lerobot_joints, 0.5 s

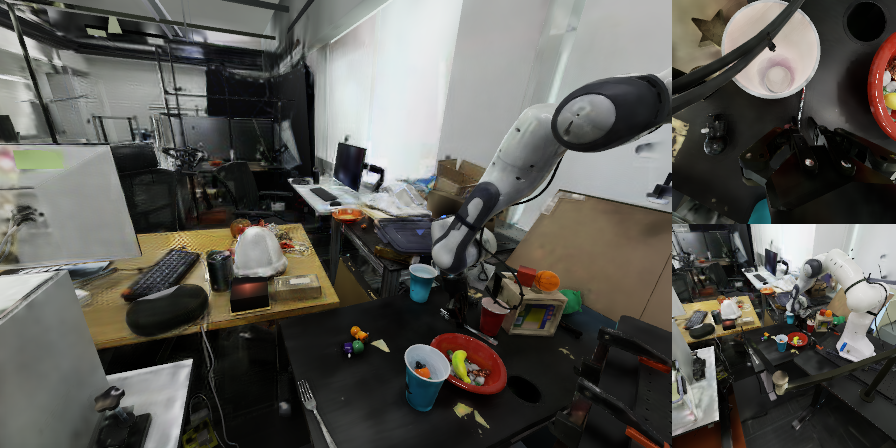R joints -6 62 -10 -100 3 143 -24, 494 -161 19, -34 -5 -94, -16 99 0, 24. Camera 247 601 602, 70 -61 -36, -65 -76 4
{"j1.pos": -5.6, "j2.pos": 61.8, "j3.pos": -9.6, "j4.pos": -100.1, "j5.pos": 2.6, "j6.pos": 143.2, "j7.pos": -24.2, "grip.pos": 28}

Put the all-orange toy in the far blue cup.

{"j1.pos": -5.4, "j2.pos": 61.2, "j3.pos": -9.8, "j4.pos": -101.0, "j5.pos": 2.6, "j6.pos": 143.4, "j7.pos": -24.1, "grip.pos": 26}
